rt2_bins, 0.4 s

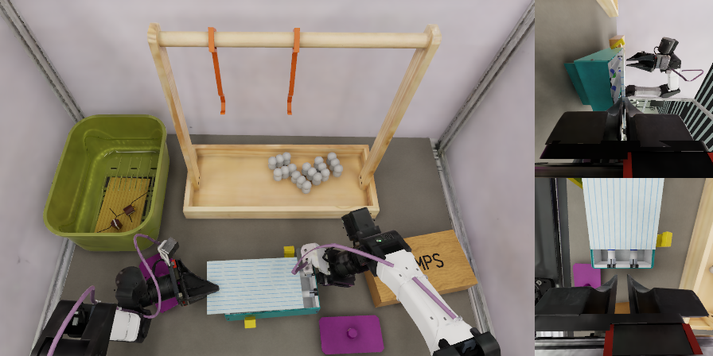R 261 -145 126, -5 61 -79, 100 9 0, 20. L 238 122 123, 35 -93 -8, 0 -9 100, 4. Camera 4 -2 1050, 50 0 -86, 1 -100 1

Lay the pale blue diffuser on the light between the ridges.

0 128 128 128 128 129 128 198 127 128 123 128 129 128 253
